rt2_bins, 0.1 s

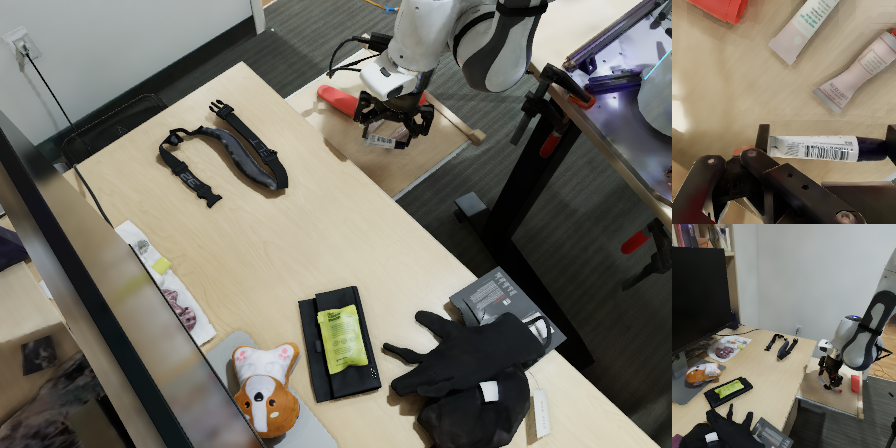R 440 -252 -26, 16 0 -99, -80 59 -13, 82. Camera 808 257 832, -20 -40 -89, -89 46 0

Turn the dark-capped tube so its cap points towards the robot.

0 122 131 127 127 131 143 55
